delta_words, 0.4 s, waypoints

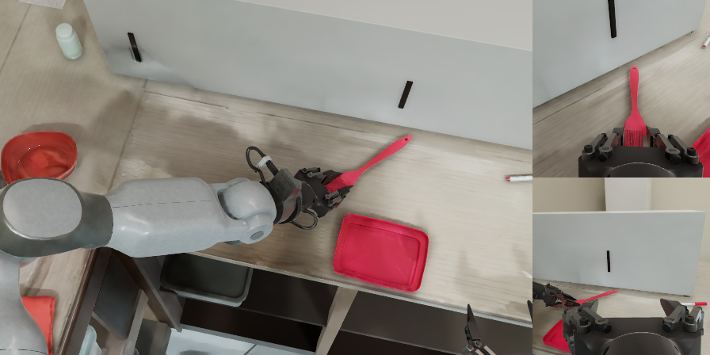R 343 967 229, -6 26 96, 100 0 7, 89. L 149 1156 514, 65 59 48, 59 1 -81, 32. Camera 1170, 0 91 41, 100 0 0

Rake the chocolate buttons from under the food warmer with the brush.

L right 6 up 1 away 11 tipnear 2 tipleft 2 close 32
